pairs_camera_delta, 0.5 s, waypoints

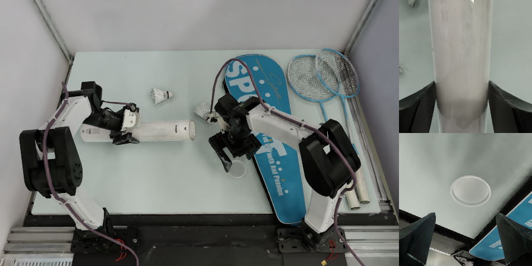R 120 91 973, -11 49 86, 84 -42 35, 82. L -202 -6 994, 78 23 58, -7 95 -29, 63. Camera 947, -2 -51 -86

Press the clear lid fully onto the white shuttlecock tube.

R: position x=+4 y=+12 z=+10 rotation rx=-2.1 ry=+8.6 rz=-1.9 grip=+1 | L: position x=+0 y=+0 z=+0 rotation rx=+0.0 ry=+0.0 rz=+0.0 grip=-16
